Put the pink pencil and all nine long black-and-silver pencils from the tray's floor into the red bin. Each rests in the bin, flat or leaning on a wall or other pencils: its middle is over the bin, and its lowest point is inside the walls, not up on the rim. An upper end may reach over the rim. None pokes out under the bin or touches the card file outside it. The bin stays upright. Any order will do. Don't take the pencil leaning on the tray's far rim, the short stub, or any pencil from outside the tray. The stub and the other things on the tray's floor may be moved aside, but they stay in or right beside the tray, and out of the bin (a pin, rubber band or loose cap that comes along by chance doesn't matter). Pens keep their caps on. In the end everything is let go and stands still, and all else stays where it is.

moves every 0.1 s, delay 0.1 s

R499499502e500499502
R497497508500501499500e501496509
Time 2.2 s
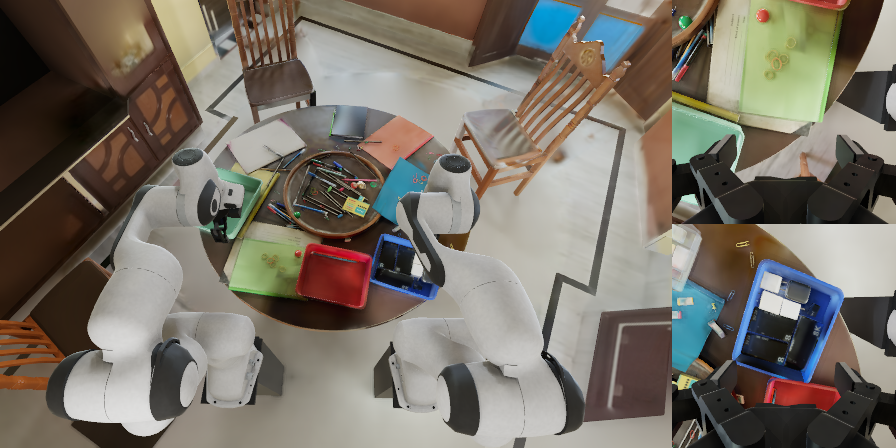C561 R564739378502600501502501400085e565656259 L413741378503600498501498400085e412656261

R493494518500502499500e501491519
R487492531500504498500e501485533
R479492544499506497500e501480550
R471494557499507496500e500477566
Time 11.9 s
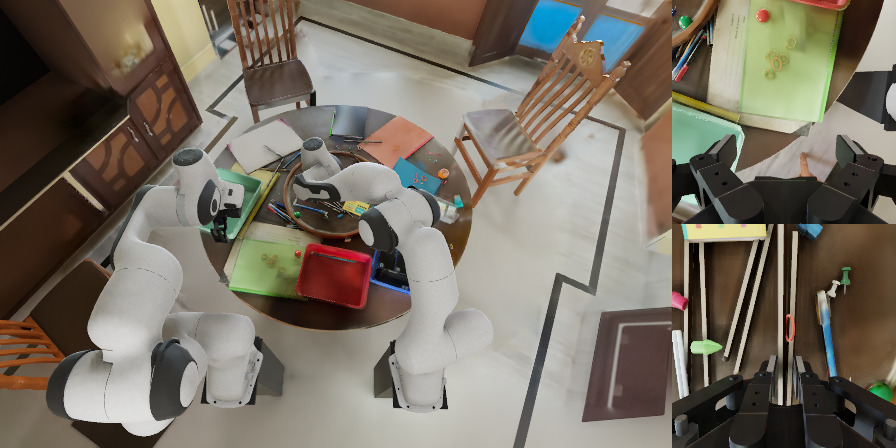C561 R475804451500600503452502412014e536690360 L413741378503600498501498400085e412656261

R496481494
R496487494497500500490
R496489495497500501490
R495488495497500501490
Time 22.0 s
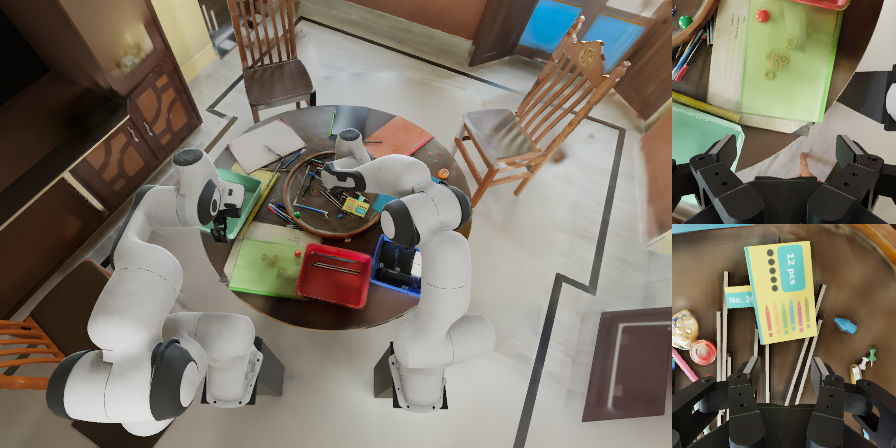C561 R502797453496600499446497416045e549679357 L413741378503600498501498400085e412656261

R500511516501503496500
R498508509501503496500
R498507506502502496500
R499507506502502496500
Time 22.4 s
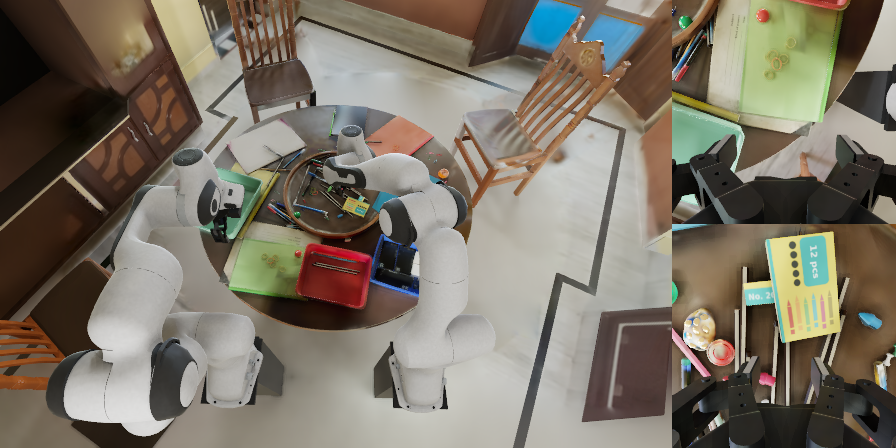C561 R503799457497600499444497417045e548683360 L413741378503600498501498400085e412656261

R500507505502502496500
R500507504501502497500
R500506504
R501504503
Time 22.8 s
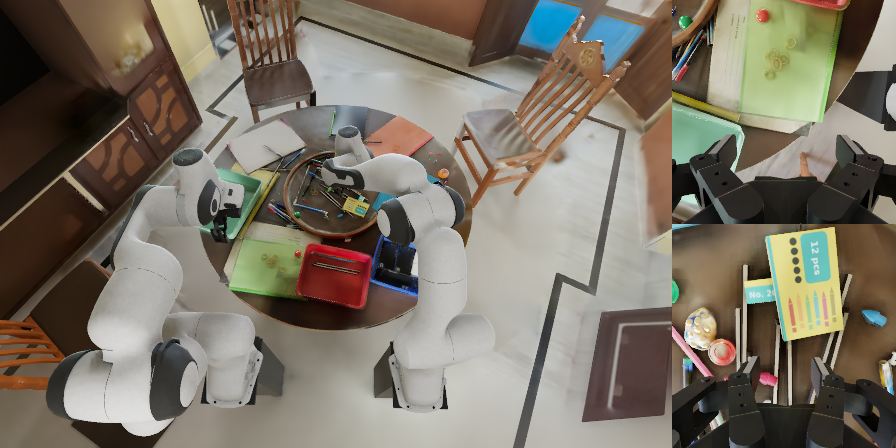C561 R503800458499600500443499418045e547684360 L413741378503600498501498400085e412656261

R501501502
hold
R500498500
R500498499
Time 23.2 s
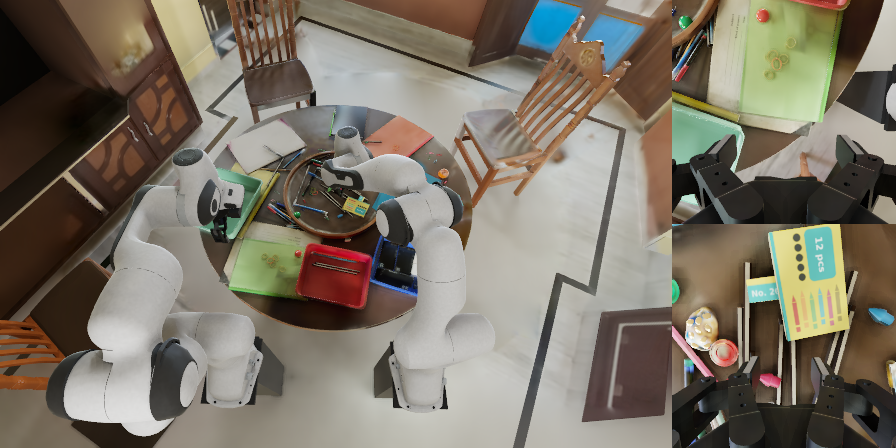C561 R503801459500600500443500418045e547685361 L413741378503600498501498400085e412656261

R500499498
R500499498
R500499498
R500499498
R500499498
R500499498
R500503498500499500487
R500507499500500500487
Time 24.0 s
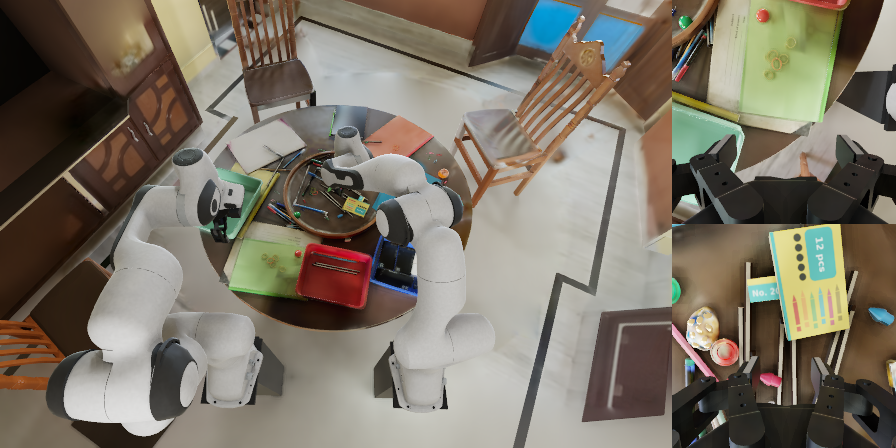C561 R503801459500600500443500418044e547685361 L413741378503600498501498400085e412656261

R499510499500500500491
R499513499
R499515500
R499515501
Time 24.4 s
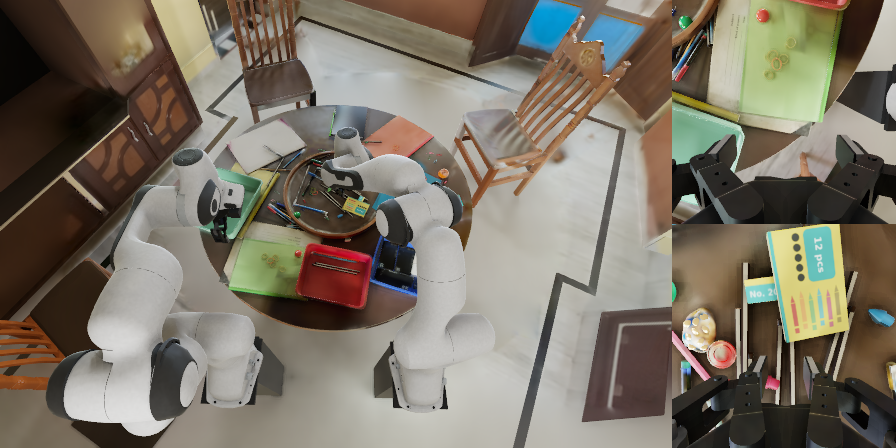C561 R503802458500600499443500418032e547686361 L413741378503600498501498400085e412656261

R499514502
R499513504
R499512505
R499512506
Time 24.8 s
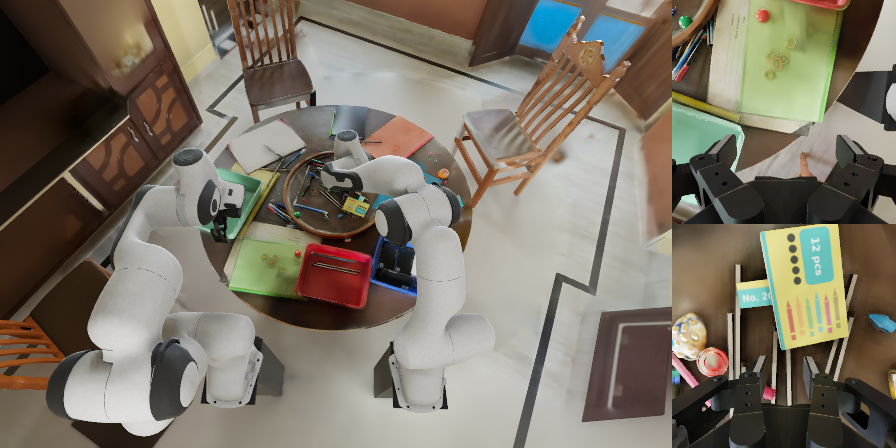C561 R504805457501600498443499418032e546687362 L413741378503600498501498400085e412656261

R498511507503500501500
R498511508503500501500
R498509508503500501500
R498508508503500501500
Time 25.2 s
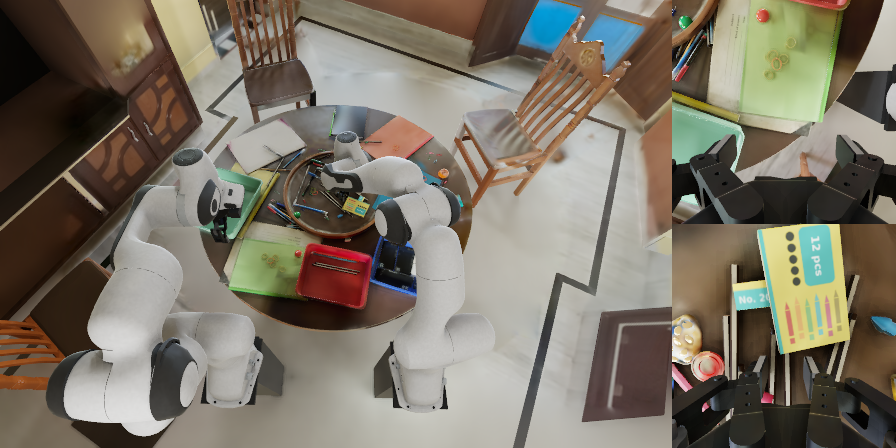C561 R504807457501600497443498418032e546688363 L413741378503600498501498400085e412656261

R498506508504500501500
R498505509504500501500
R499505507
R500503504
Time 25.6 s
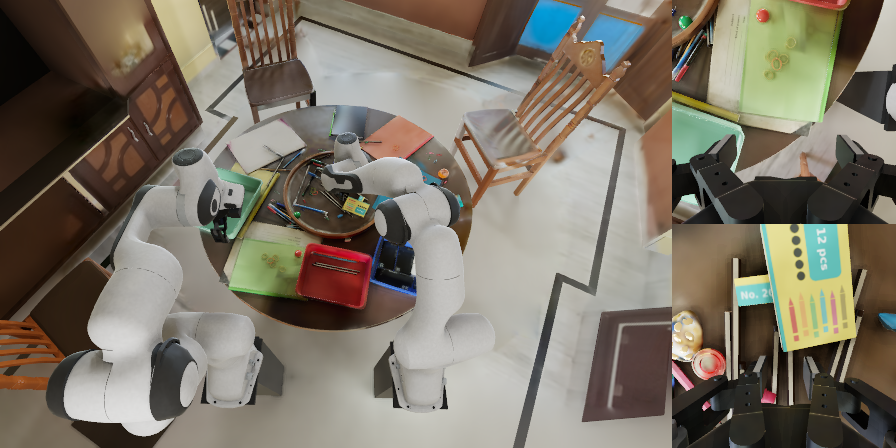C561 R503808458500600499443500418032e546688363 L413741378503600498501498400085e412656261

R500502502501500500467
R500500501500500500467
R500501500500500500471
R501501500500500500480
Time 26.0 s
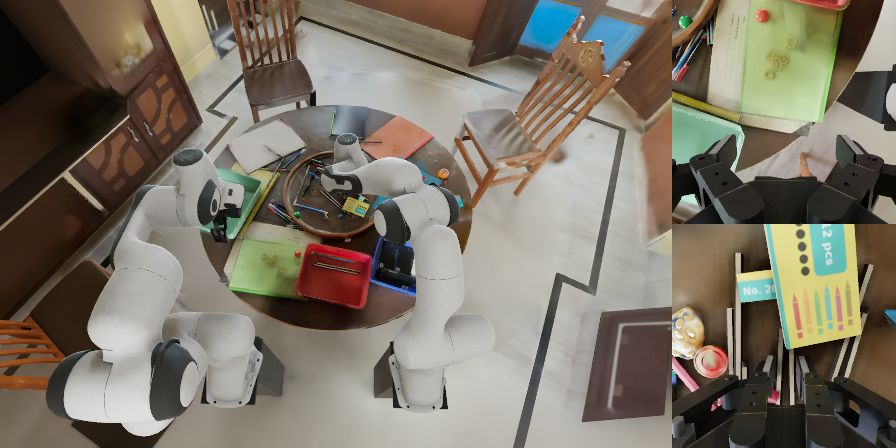C561 R503808459500600501443500418016e546689363 L413741378503600498501498400085e412656261

R502502499500500500487
R501502499500500500487
R501502499500500500487
R501502499
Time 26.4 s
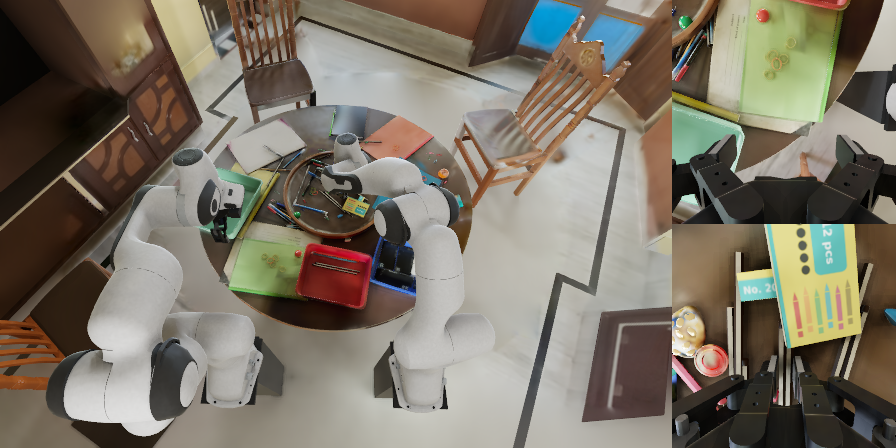C561 R503808459500600501443501418013e546689363 L413741378503600498501498400085e412656261

R501502499
R501502499
R501502499
R498501500499498500490
R494500501499495500490
R490499502499491500490
R486498503499488500490
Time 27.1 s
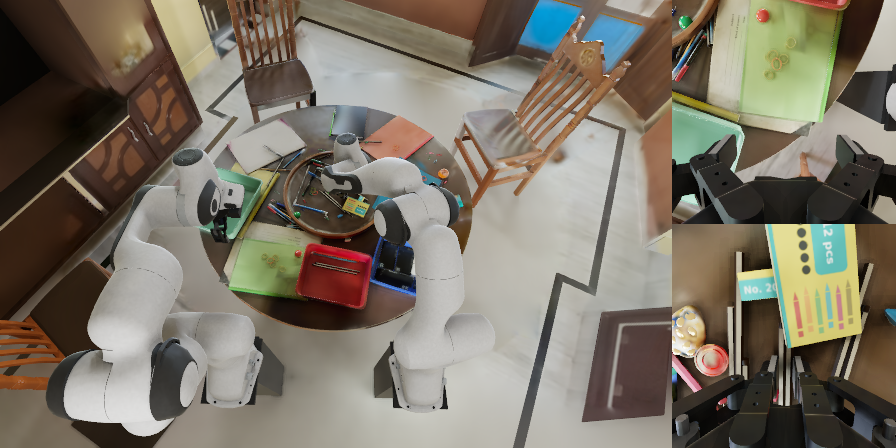C561 R503808459500600501444501417013e546689363 L413741378503600498501498400085e412656261

R481496502499486501490
R478494501498484501490
R478487496498484501490
R480481492497485501490
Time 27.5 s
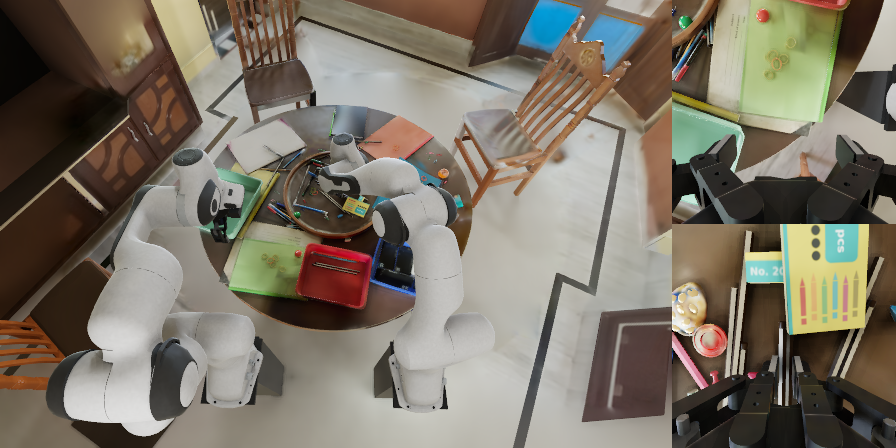C561 R499808460501600502453502412012e545690363 L413741378503600498501498400085e412656261

R485470492497488500490
R491461493497491500490
R496463494497494500490
R499468493497495500490
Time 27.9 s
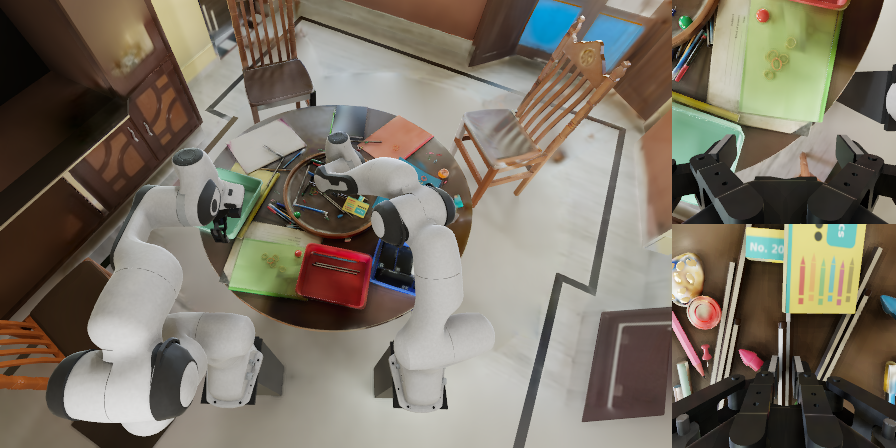C561 R495805460500600503461502408012e544689363 L413741378503600498501498400085e412656261

R499476492497496500490
R499482491497496500490
R499485490497497500490
R499486490496497500490
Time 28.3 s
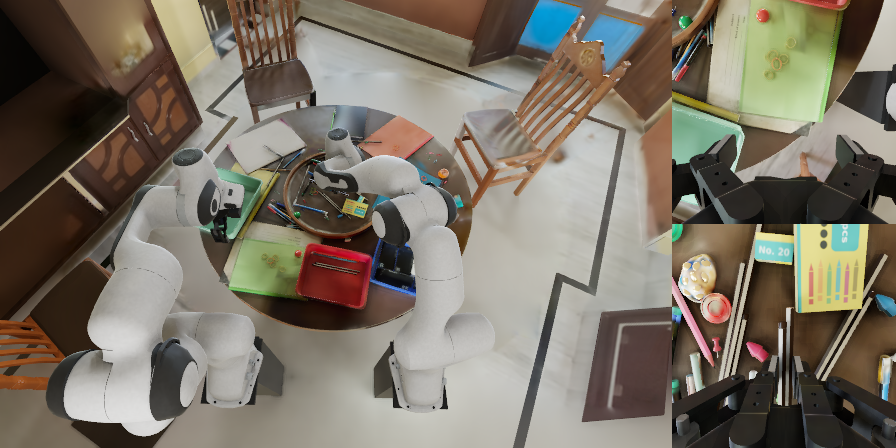C561 R495801460500600503462503408012e544688362 L413741378503600498501498400085e412656261

R499486492497497500490
R500488495
R501493497
R501498498
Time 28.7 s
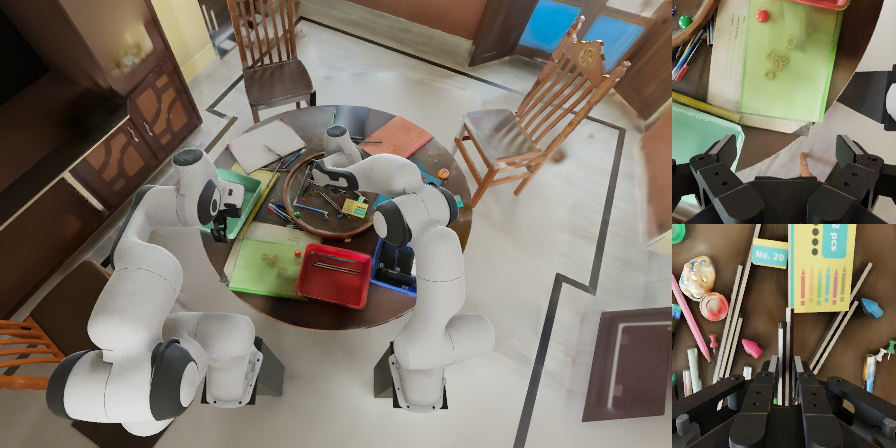C561 R495798458501600501465501406012e545686361 L413741378503600498501498400085e412656261

R500503498
R500504498
R499504498
R498502500
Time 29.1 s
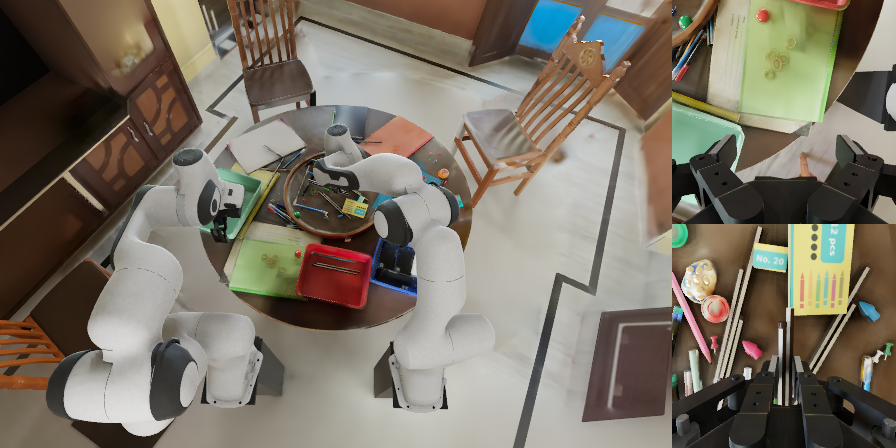C561 R495797458501600500465500406012e545686361 L413741378503600498501498400085e412656261

R498501501
R498500502
R498500502
R498500502
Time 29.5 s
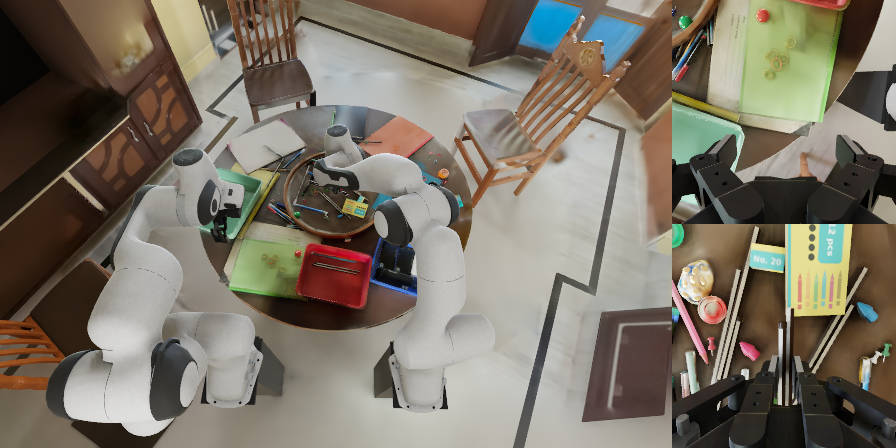C561 R495798457501600500465500406012e545685361 L413741378503600498501498400085e412656261

R499500502
R500496488
R502493475501499501490
R504489460501498500490
R507485450500497500490
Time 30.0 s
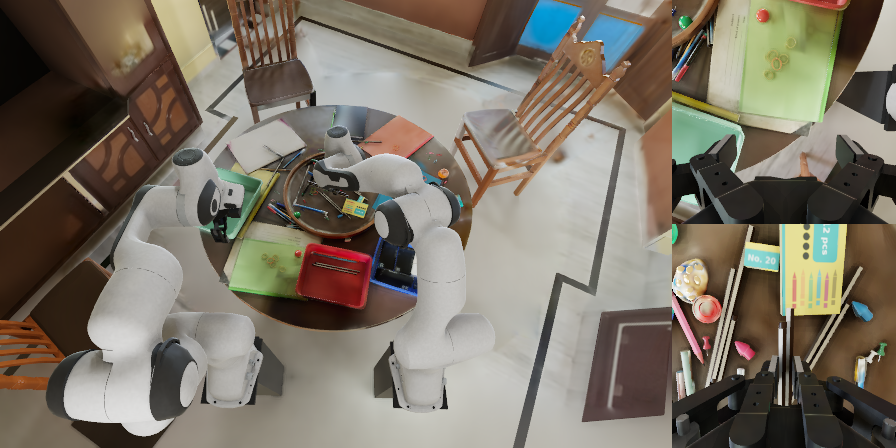C561 R495798455500600500465500406012e546684360 L413741378503600498501498400085e412656261

R509483451
R511483449
R512485448501498500490
R512487448
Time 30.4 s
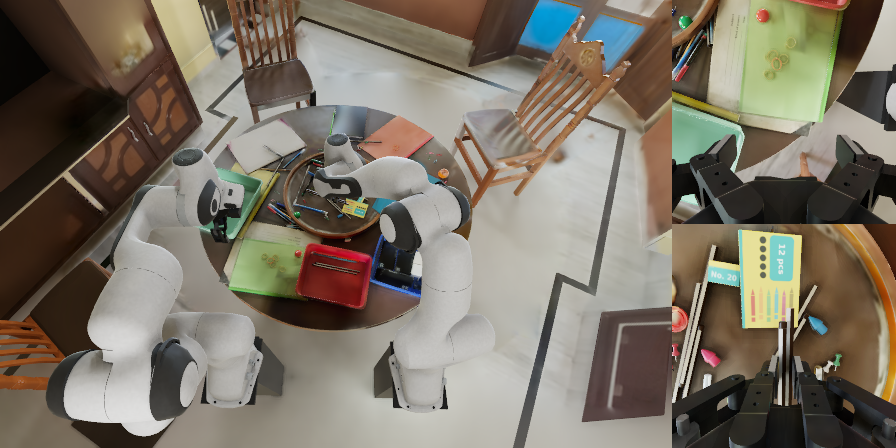C561 R495794443500600499468499405012e547675353 L413741378503600498501498400085e412656261

R512489446501498500490
R512491445501498500490
R512491445502498500490
R513493445502498500490
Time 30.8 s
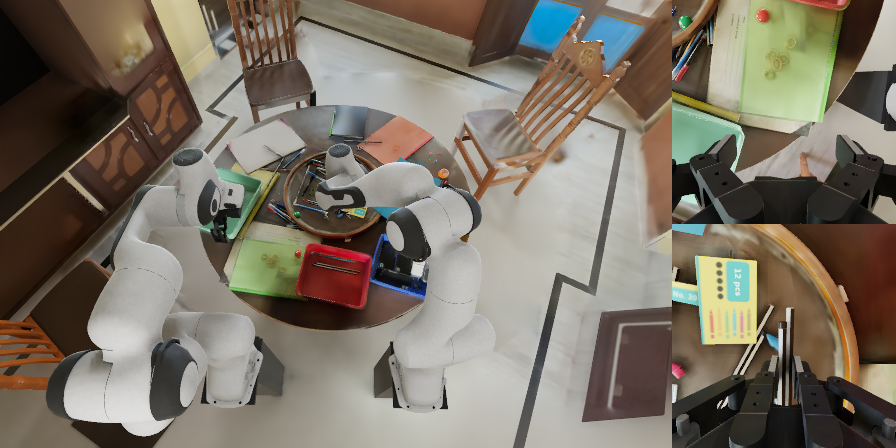C561 R497792428500600499471499404012e549666344 L413741378503600498501498400085e412656261

R513493444502498500490
R513494445502498500490
R512494445502497500490
R512494446502497500490
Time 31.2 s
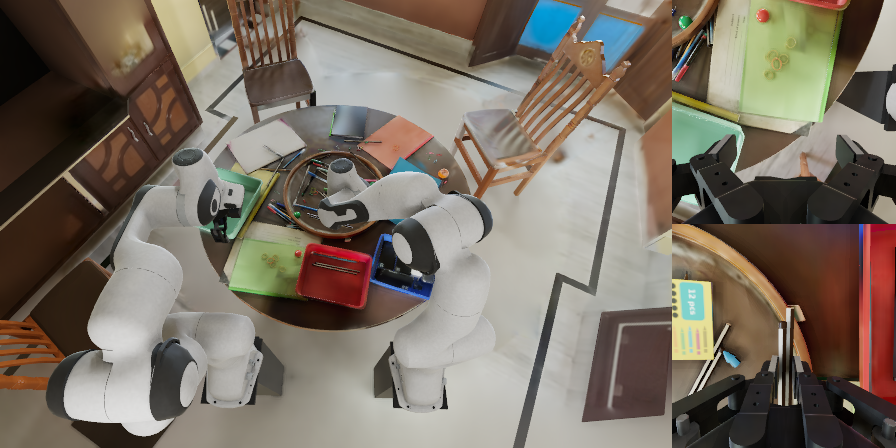C561 R498792413500600499473499404012e551660335 L413741378503600498501498400085e412656261

R512494446502497500490
R512494447502497500490
R512494448502497500490
R511494449502497500490
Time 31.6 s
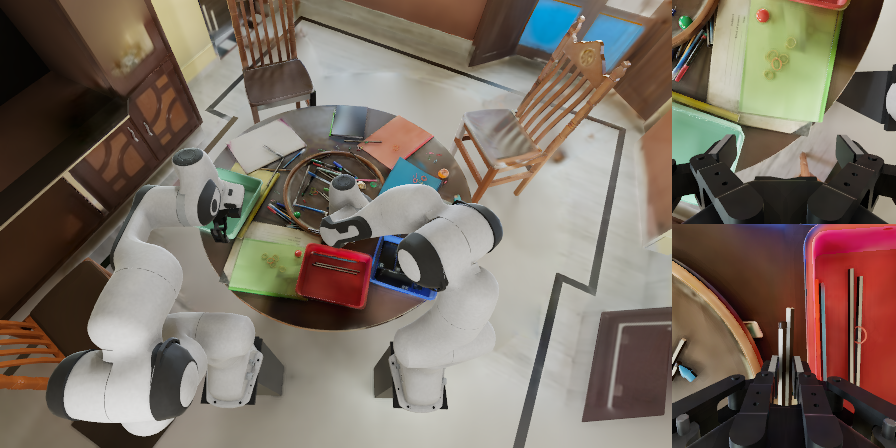C561 R500792398500600498476498403012e552655325 L413741378503600498501498400085e412656261

R511495449502497500490
R510496449502497500490
R509497450503497500490
R508508456503497500490
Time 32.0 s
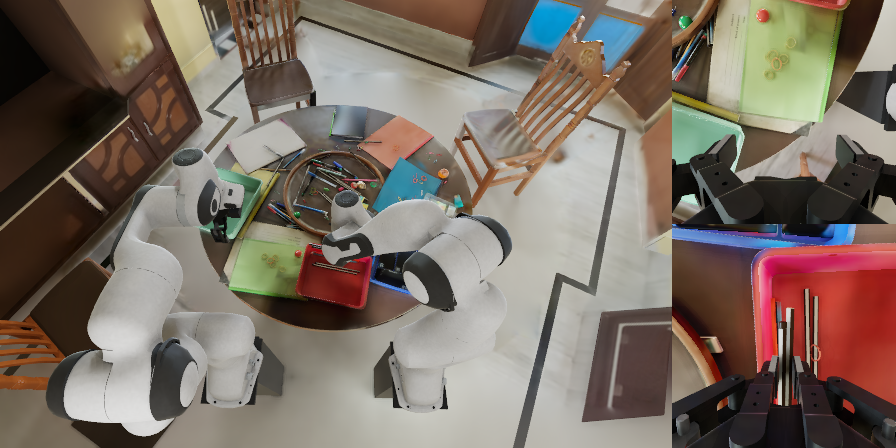C561 R503792383500600498478498402012e553651315 L413741378503600498501498400085e412656261

R507518461503497500490
R505519472503498500490
R503528482
R500534492
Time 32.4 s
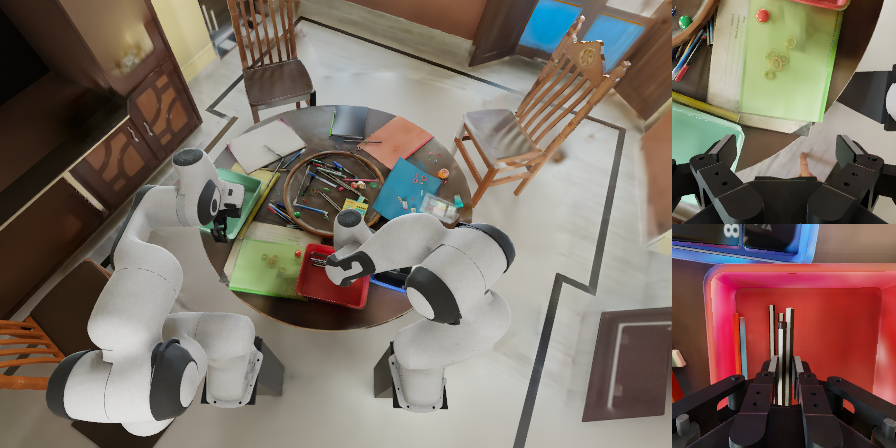C561 R505797372500600499482499402012e553650311 L413741378503600498501498400085e412656261

R497534497
R496532500
R496523502
R495514504
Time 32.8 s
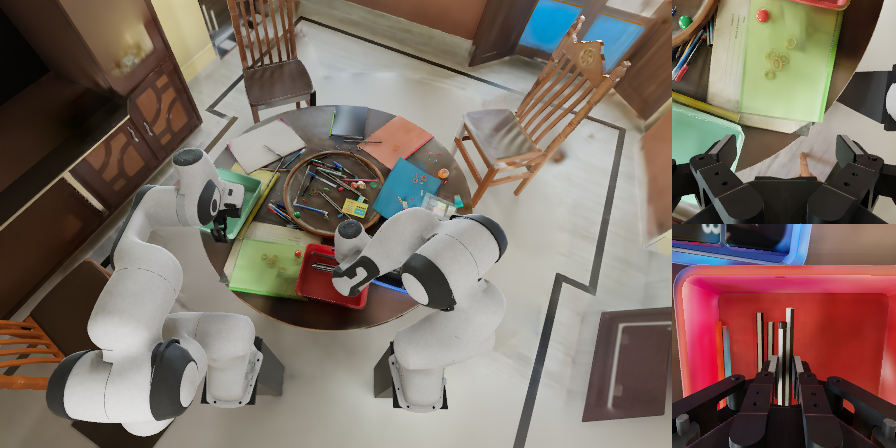C561 R506805369500600500482501402012e551652317 L413741378503600498501498400085e412656261

R494507505500501501514
R493503507501501501514
R493502507501501500514
R494502506501501500506
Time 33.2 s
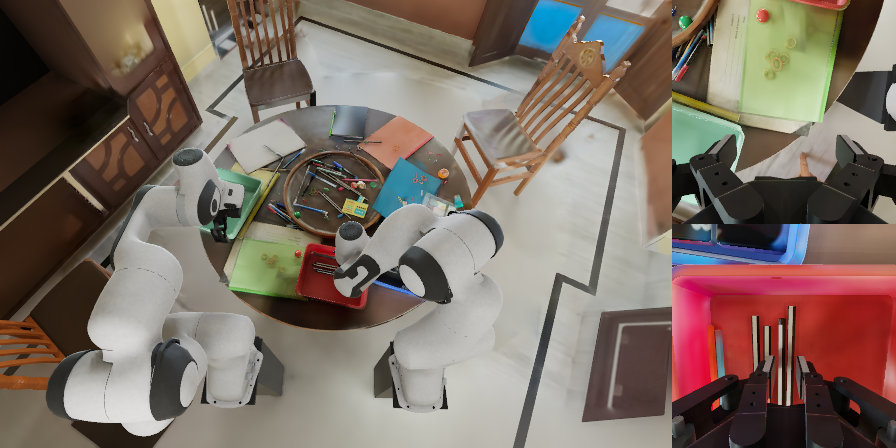C561 R506807369500600500482500402023e551653320 L413741378503600498501498400085e412656261

R495502505
R496503502
R498502501
hold
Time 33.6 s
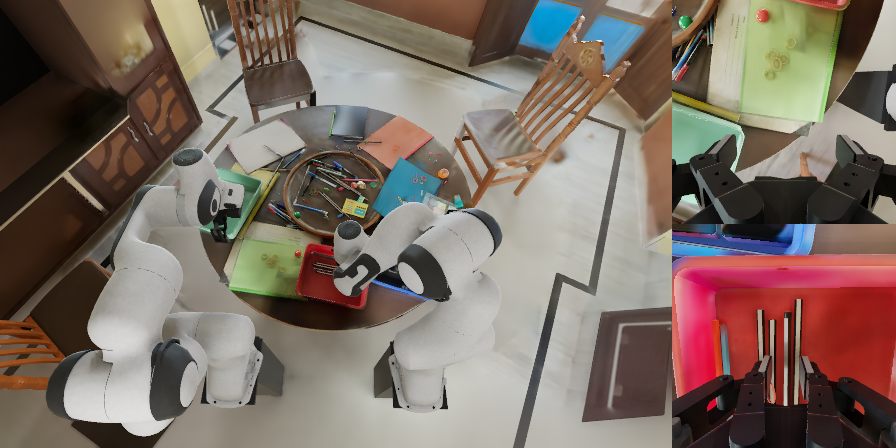C561 R505807370500600501481501402025e551653321 L413741378503600498501498400085e412656261

hold
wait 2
R500492500
R501486500
R501475499500500500519
